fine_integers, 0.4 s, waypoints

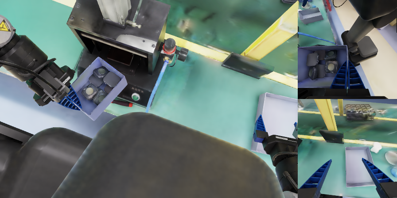R 298 -336 157, 74 11 -66, 15 -99 -1, 101. L 136 229 204, -30 -65 -70, -94 33 10, 3. Camera 121 7 916, 14 5 -99, 35 -94 0
29782,-33646,15657,-27981,-2007,-12643,10142,13577,22868,20444,14270,-19236,4803,252

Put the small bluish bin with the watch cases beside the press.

29779,-33646,15656,-27973,-2012,-12658,10179,15662,38088,15228,17364,-17959,5629,0
